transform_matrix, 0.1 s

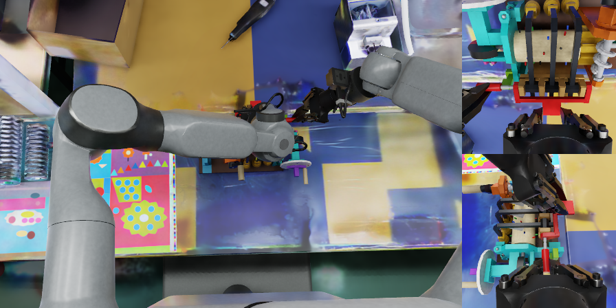R 507 -159 118, -3 49 -87, 100 1 -2, 12. L 542 -57 128, 55 1 -84, -2 100 0, 30. Camera 136 23 1135, 26 -1 -96, -3 -100 0
right matrix: 0.003 1.000 -0.025 0.507 0.873 0.010 0.488 -0.159 0.488 -0.023 -0.873 0.118; gripper: 0.012
left matrix: -0.836 -0.016 0.549 0.542 -0.014 1.000 0.007 -0.057 -0.549 -0.002 -0.836 0.128; gripper: 0.030

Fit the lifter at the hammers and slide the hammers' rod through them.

right matrix: -0.028 0.999 0.027 0.508 0.872 0.011 0.489 -0.157 0.489 0.037 -0.872 0.120; gripper: 0.000
left gripper: 0.000
